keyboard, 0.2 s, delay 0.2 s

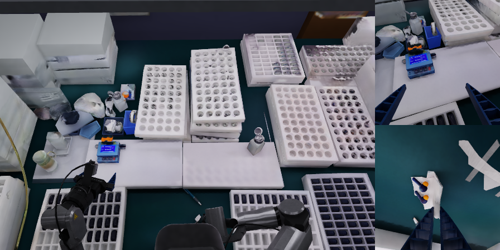R 74 1258 203, -15 97 17, -85 -4 -53, 9. L -345 1084 380, 19 57 80, 97 0 -23, 101. Camera 1302, 1 87 50, 100 -2 0

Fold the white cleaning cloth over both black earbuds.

R> d2 f1 w1 x3
